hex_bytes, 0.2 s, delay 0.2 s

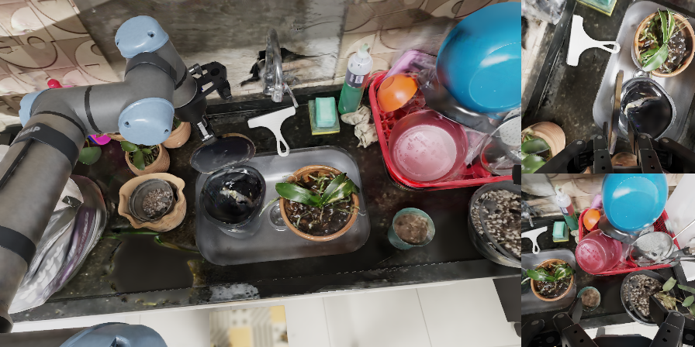R 386 481 208, 4 89 45, 100 -3 -3, 87. L -165 687 416, 16 99 1, 43 -6 -90, 29. Camera 895, -6 91 41, 100 7 0

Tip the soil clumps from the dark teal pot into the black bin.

80080080080080080000D7D68347E58D17EC78CA9B
